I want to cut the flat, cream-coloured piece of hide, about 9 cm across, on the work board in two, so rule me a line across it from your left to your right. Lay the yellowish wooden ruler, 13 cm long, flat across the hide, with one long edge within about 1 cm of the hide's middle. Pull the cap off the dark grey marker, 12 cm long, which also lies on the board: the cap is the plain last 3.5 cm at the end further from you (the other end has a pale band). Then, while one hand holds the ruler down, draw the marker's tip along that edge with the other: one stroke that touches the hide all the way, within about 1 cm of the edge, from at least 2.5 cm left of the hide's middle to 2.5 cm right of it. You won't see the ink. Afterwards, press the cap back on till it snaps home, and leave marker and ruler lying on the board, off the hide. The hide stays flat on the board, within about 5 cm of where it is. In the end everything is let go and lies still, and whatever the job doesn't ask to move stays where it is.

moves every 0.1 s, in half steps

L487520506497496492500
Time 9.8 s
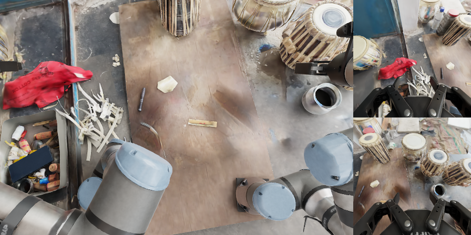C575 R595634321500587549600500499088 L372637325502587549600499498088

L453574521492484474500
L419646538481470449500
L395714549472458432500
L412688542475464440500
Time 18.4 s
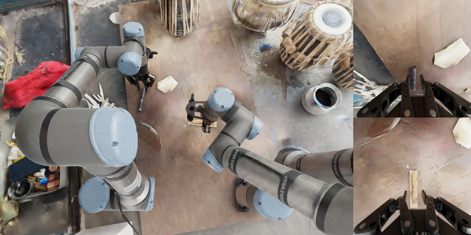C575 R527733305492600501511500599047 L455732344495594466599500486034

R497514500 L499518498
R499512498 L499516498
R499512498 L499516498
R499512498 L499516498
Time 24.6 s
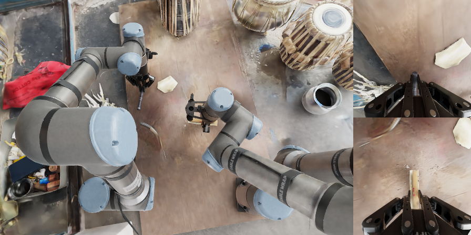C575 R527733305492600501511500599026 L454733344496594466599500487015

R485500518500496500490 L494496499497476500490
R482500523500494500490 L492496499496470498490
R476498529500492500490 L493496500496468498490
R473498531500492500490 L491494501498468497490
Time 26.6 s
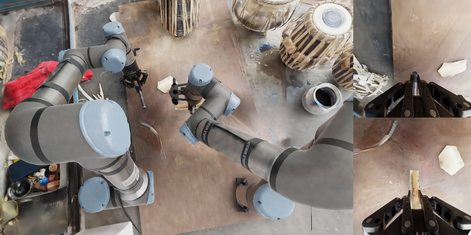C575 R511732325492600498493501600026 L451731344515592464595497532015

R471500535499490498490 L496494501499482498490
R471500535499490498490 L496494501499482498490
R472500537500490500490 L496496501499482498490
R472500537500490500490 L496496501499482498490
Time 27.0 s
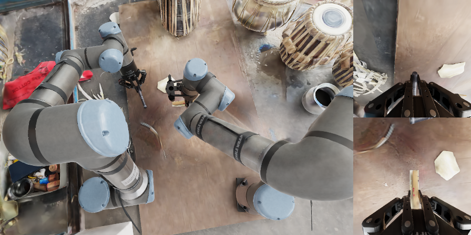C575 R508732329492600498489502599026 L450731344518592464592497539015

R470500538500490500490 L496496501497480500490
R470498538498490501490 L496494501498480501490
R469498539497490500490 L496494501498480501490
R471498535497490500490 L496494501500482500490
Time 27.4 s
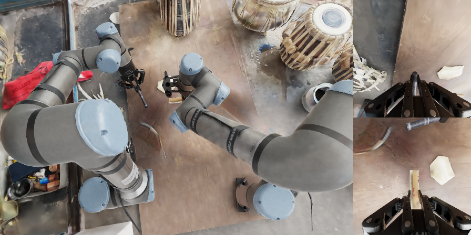C575 R504732333492600497486502599026 L450731344521591465589497546015

R471500535499490498490 L496494501499482498490
R471500535500490500490 L494496502499482498490
R469500536500490500490 L494496502499482498490
R470500538500490500490 L494496502499482498490
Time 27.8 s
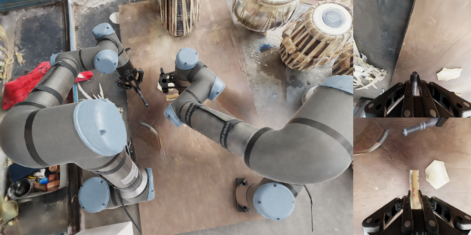C575 R500732338492600496481502598026 L449730344524591466585497553015

R469500539500490500490 L496496501499480498490
R469500539499490498490 L497494502499480498490
R471500535499492498490 L497494502499482498490
R471500535497492500490 L495494503499482498490
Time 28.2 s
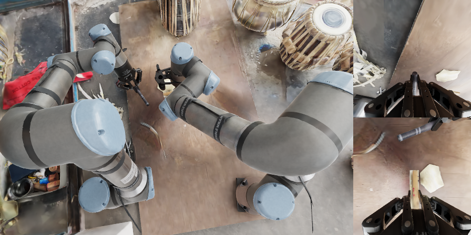C575 R497732342493600496477502597026 L448730344527590467580497560015

R471498535498490501490 L494494502499482498490
R471498535498490501490 L494496502499480498490
R470498538500490500490 L494496502500480500490
R470500538500490500490 L494496502500480500490
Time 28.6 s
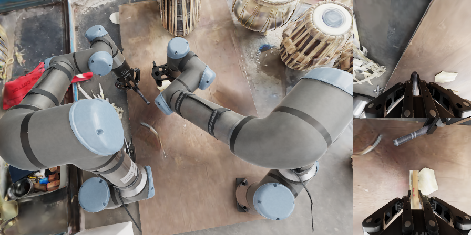C575 R493731346493600495474503596026 L448730344530590468575497566015

R470500538499490498490 L494494502500480500490
R474500533499492498490 L497494502499484498490
R476502529499492498490 L497494502499482498490
R478504528 L497496502499482498490
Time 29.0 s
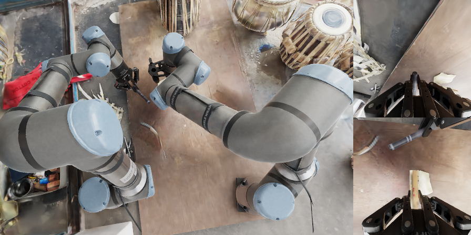C575 R490731351493600494470503595026 L447730344533590470570498571015

R480506527 L496496501497480500490
R481508525 L494496502497480500490
R482508523500496500490 L494496502497482500490
R485506520 L494494502499484498490
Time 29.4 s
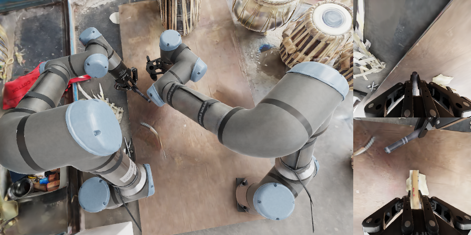C575 R487732354493600494469503595026 L447729344536589472564498576015

R485506518 L497496502500486500490
R489506515 L497496502500488500490
R489506512 L497496502500486500490
R491508511 L497496502500484500490
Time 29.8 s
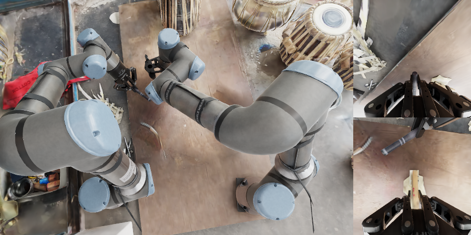C575 R486732355493600494468503595026 L446729344537589473560499580015

R492508510 L496494501499482498490
R494510509 L494494502499482498490
R494510509 L494494502499482498490
R495510506 L495496503499484498490
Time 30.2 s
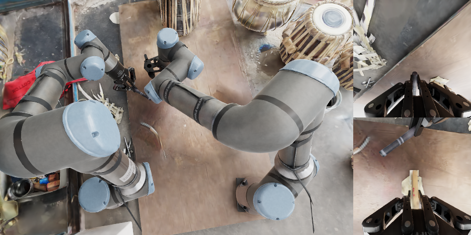C575 R485733356493600494468503595026 L446729344540588476554499584015

R495508506 L497496502500486500490
R495508506 L497496502500488500490
R496506505 L497496502500490500490
R496506505 L497496502500488500490
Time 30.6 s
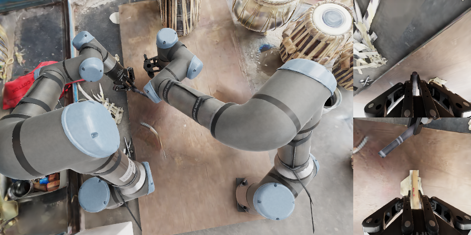C575 R484734357493600494468503595026 L445729344541588477550499587015

R498506504 L497496502500488500490
R500508503 L497496502499486498490
R500508503 L497496502499486498490
R498508501 L496496501499484498490
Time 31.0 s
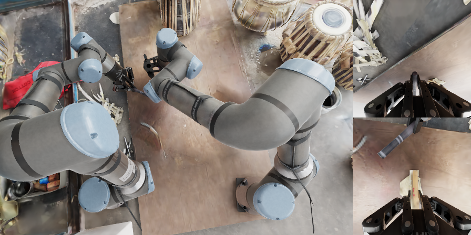C575 R484735357493600494468503595026 L445729344542588479546500589015

R498510501 L496496501499484498490
R500510500 L496496501500484500490
R500510500 L497496502500484500490
R500508500 L497496502500488500490
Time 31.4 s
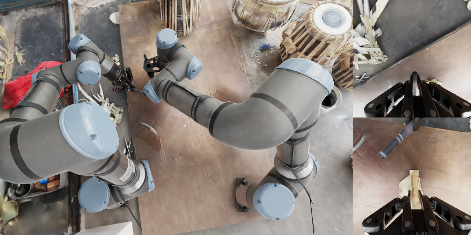C575 R484736358493600494468503595026 L444728344544588481539500592015

R500506500 L497496502500492500490
R502506499 L497496502
R502504499 L498496501
hold
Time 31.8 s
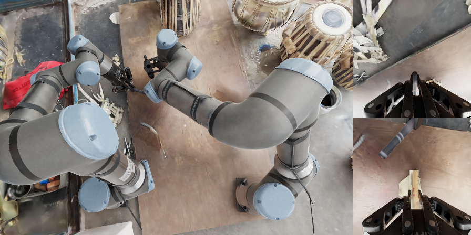C575 R484736358493600494468503595026 L444728344545588482537500593015

hold
hold
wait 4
R500500500500500500517
R500498500500500500517
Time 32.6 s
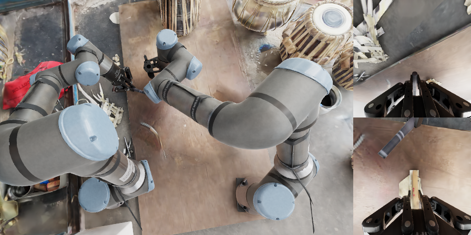C575 R484737358493600494468503595026 L444728344545588483536500593015

R500498500500500500517
R500498500500500500517
R503488500501500502529
R503476500504500502515
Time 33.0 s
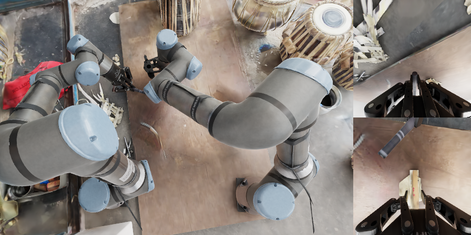C575 R484737358494600494468504595042 L444728344545588483536500593015

R506464501507500503512
R506456501508500504512
R516460501516500506507 L511500505499496498490
R523464501523498508500 L523500508
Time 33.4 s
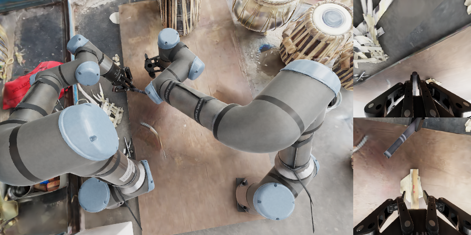C575 R485733358492600498468500595055 L444728344545588483536500593015

R532468500531498513500 L534500513499492498490
R529476499528498512500 L534500513500492497490
R526480499527498510500 L536498516500492497490
R523482498524500510500 L539498517500492497490
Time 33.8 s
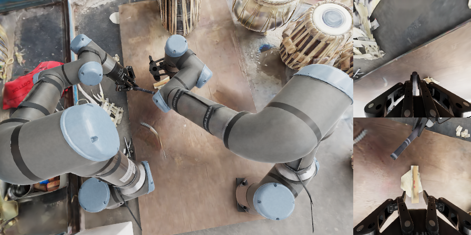C575 R489730358488599509467488594054 L448728345546587484533500594015

R522484499523500508500 L543498516499492496490
R522486499523500508500 L546498517499492496490
R522486499523500508500 L547498518499490496490
R522486499521500509500 L545498519499490496490
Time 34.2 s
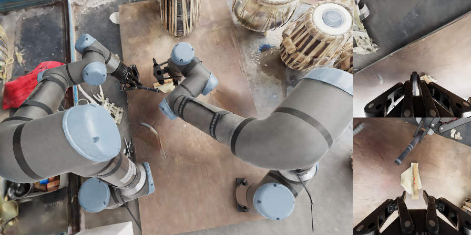C575 R492729357485597518468478592054 L453728347548586485530500595015

R520486501520500508500 L545498519499490496490
R519488499519500509500 L547498518499490496490
R517488500519498509500 L547498518499490496490
R517488500517498507500 L547498518499490496490
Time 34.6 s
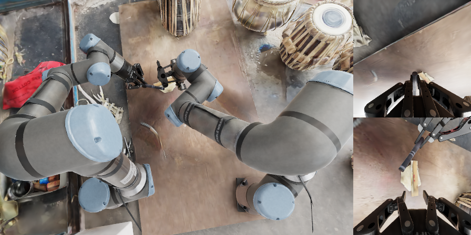C575 R495728357481595525469470590054 L459728349550585486526500596015

R517488500517498507500 L548498520499492496490
R517488500519500506500 L548498520500492497490
R516488498519500506500 L548498520500492497490
R514488500516500506500 L542498517500492497490
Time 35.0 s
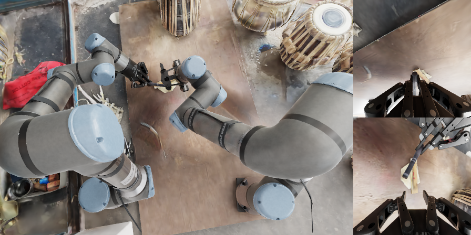C575 R497727357479592532469463588054 L465728351552585488523500597015

R514488500516500506500 L542496517500492497490
R514488500516500506500 L542496517499490496490
R516488498517500507500 L544496518499490496490
R516488498517498507500 L547498518499490496490
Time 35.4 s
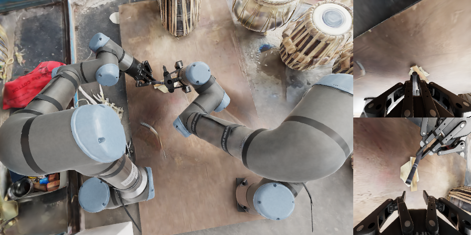C575 R499726357477590538470456585054 L470727353554584490519500598015

R516488498517498507500 L547498518499490496490
R517488500517498507500 L548498520499490496490
R517488500517500507500 L548498520499490496490
R514490500515500507500 L539498517500492497490
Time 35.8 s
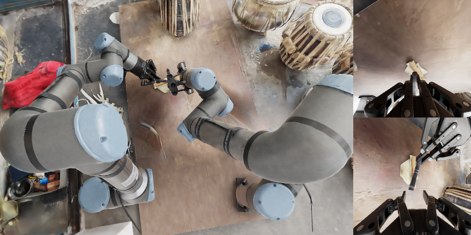C575 R501725357474586544471450582054 L475727355555583491515500599015

R516488498517500507500 L539496514500494497490
R519486499520500508500 L539496514500494497490
R523486498523500508500 L544494513500494497490
R526486499524500510500 L546494514500494497490
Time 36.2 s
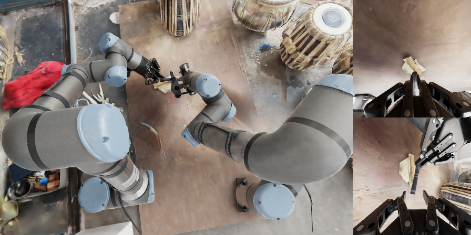C575 R503723357472581551473443577054 L480727356557582493513500599015

R526488499524498510500 L546494514499492496490
R530486498527498510500 L545494512499494498490
R532486497530498511500 L544494511499494498490
R533484499532500511500 L542492507
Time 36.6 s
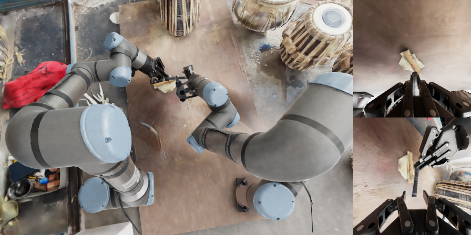C575 R507722357468574559475433570054 L485726357557582494510500599015

R532484497531500513500 L539492507
R530484498530500511500 L537492503
R528486498527500510500 L534492503
R525488497523500508500 L531492503
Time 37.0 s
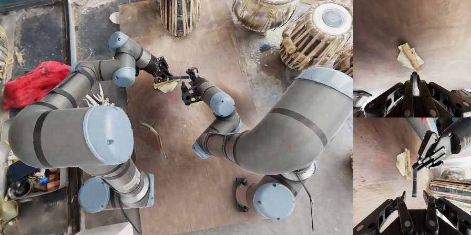C575 R510720357465566567478425562054 L489726358558582494510500600015

R522488497520500508500 L528492502
R520490498519498506500 L526492502
R518490497517498507500 L523492501
R516492498516498506500 L518494502
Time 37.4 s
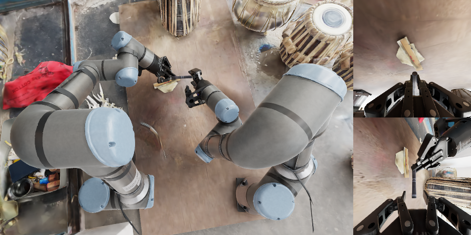C575 R513719357462558572481419555054 L493725358558582494510500600015

R512494499511500505500 L517494500
R509496499507500503500 L516494501
R504498499 L516494501
L514494502
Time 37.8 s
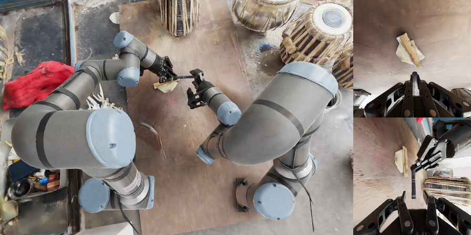C575 R514718357462555574482417552054 L495725357558582494510500600015

L513494501
L511496502
L510496500
L508496501
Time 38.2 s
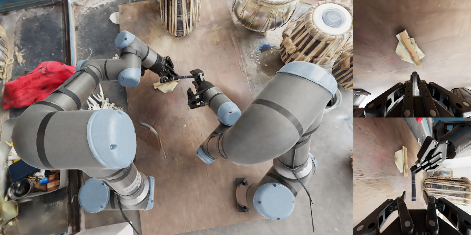C575 R514718357462555574482416552054 L496724357558582494510500600015

L508496501
L508496501
L510496503
L510494503
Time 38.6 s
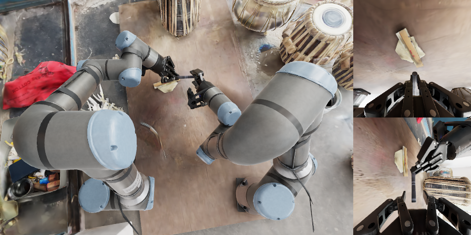C575 R514718357462554575482416552054 L497724357558582494510500600015

L510494503
L510496500
L510496500
L508496501
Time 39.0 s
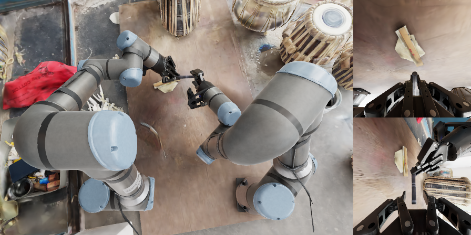C575 R514718357462554575482416552054 L498724357558582494510500600015

L507496503
L504496502
L504498502
hold
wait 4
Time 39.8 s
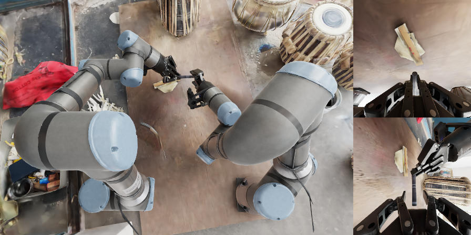C575 R514718357462555574482416552054 L499723357558582494509500600015

hold
hold
R500502500500500500460
R500502500500500500460
R500502500500500500460
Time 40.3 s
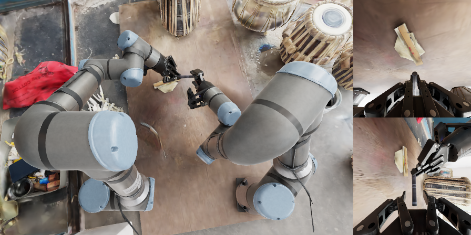C575 R514718357462555574482416552050 L499723357558581494509500600015

hold
R500502500500500500460
R500502500500500500469
R500500500500500500485
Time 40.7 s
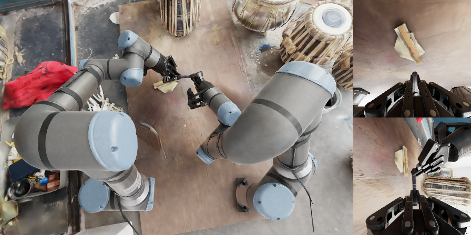C575 R514719357462554575482416552014 L499723357558581494509500600015

R500500500500500500486
R500500500500500500487
R500500500500500500487
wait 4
L498500501499498498521
L498500501499498498521
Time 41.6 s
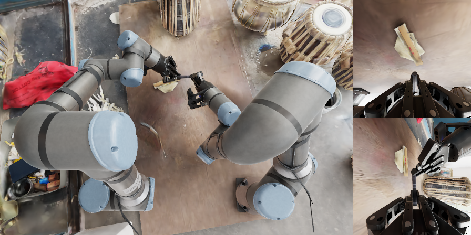C575 R514719357462554575482416552013 L499723357558581494509500600015

L498500501499498498521
L498500501500500500521
L500502500500500500520
L502506499
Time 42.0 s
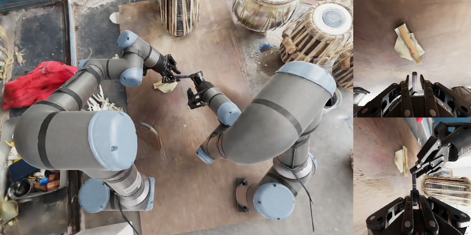C575 R514719357461554575482416552013 L498723357558581494509500600036

L502508499
L503508500
L504508499
L504508499
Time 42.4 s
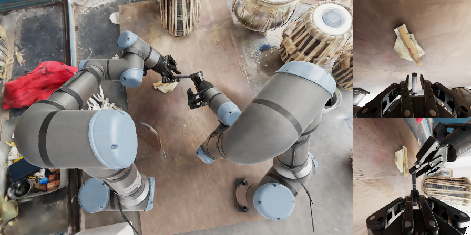C575 R514719357462554575482416552013 L498724358558581495509500600036

L504508499
L504508499
L504508499501502502500
L504508499
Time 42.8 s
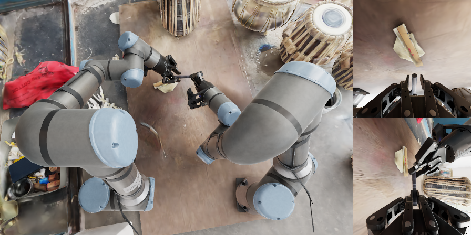C575 R514719357462554575482416552013 L499725358558581495509500600036

L504508499
L503510498
L503508498
L503506498
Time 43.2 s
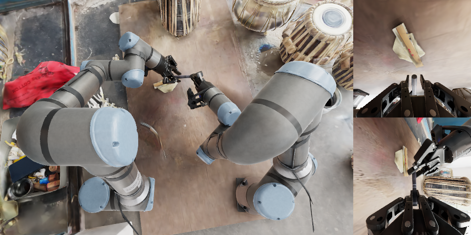C575 R514719357462554575482416552013 L499726358558581495509500600036

L503504498
L503504498
hold
hold
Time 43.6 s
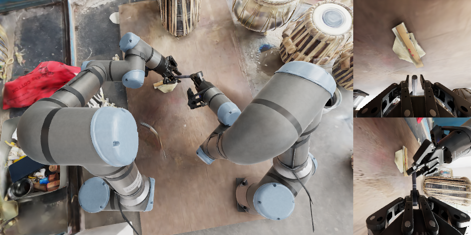C575 R514719357462554575482416552013 L499727357558582494510500600036

hold
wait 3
L499498498
L499498498500500500464
L499498498500500500464
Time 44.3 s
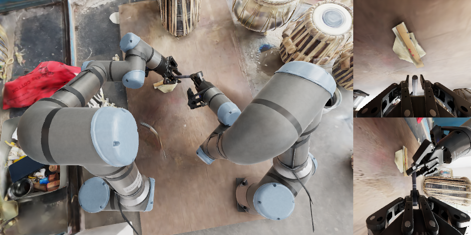C575 R514719357462554575482416552013 L500727357557582494510500600036

L500498500500500500464
hold
L500498500501500502472
L500498500501500502485
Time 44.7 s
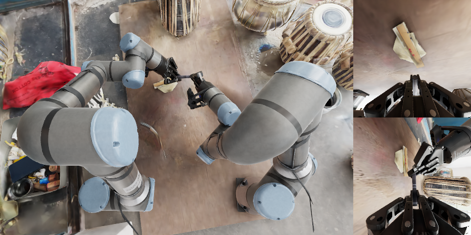C575 R514719357462554575482416552013 L500727357557582494510500600016

L500498500501500502485
L500500500500500500485
L494502502
L487504502
L480506502
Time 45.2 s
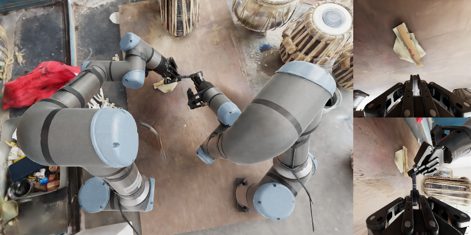C575 R514719356461554574482416552013 L499726357557582494510500600016

L473508504
L471508504
L472508502
L475508503
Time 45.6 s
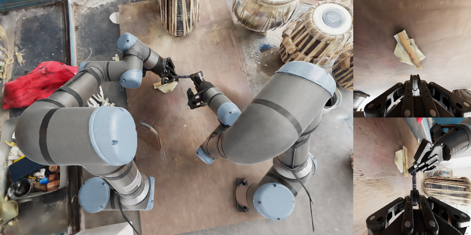C575 R514719357462554575482416552013 L496727357557582494510500600016

L480506502
L482506503
L484506502
L484506502
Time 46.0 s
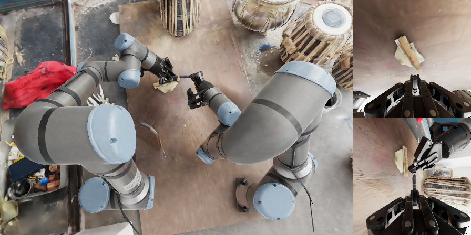C575 R514719357462554575482416552013 L494728358557582494510500600016

L484506502
L484506502
L486506500
L487506502
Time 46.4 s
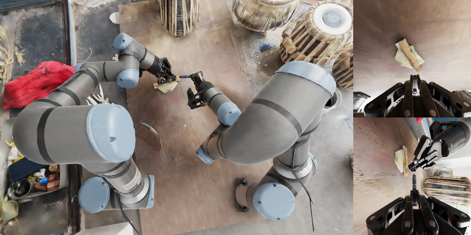C575 R514719357462555575482416552013 L492728358557582495510500600016

L488506501
L490506500
L490506500
L490506500
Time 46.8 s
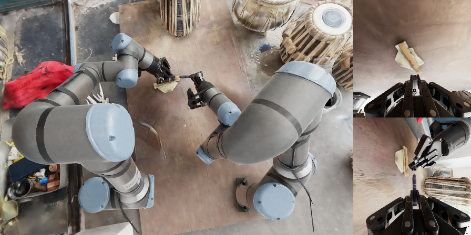C575 R514719356462555574482417552013 L491728358557582495510500600016

L490506500
L490506500
L492506499
L492506499
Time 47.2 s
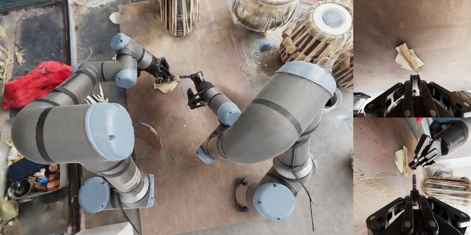C575 R514719356462555574482416552013 L490728358557582495510500600016

L492506499
L490506500
L492506499
L493506500
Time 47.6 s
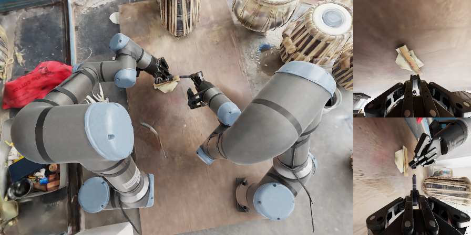C575 R514719357462554575482416552013 L489729358557582495510500600016

L494506499
L496506498
L499504498
L499504498
L499504498
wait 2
